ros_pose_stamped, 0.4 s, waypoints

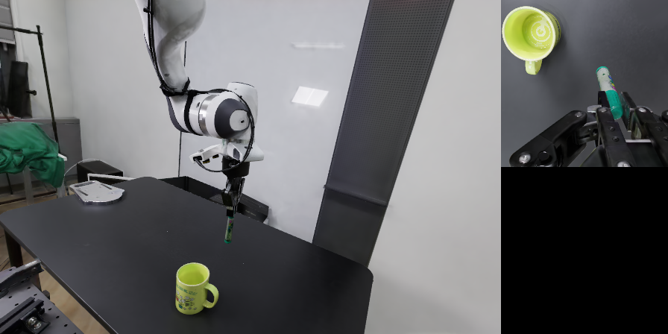R 536 -51 241, 0 -2 -100, 97 24 0, 17. Camera -14 -370 573, 85 43 -29, 48 -87 13
pose: {position: {x: 0.5357, y: -0.0506, z: 0.2413}, orientation: {x: 0.616, y: 0.788, z: -0.008, w: 0.008}}
gripper: {position: 0.0172}

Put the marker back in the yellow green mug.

pose: {position: {x: 0.4242, y: -0.0325, z: 0.2392}, orientation: {x: 0.612, y: 0.791, z: -0.010, w: 0.010}}
gripper: {position: 0.0003}
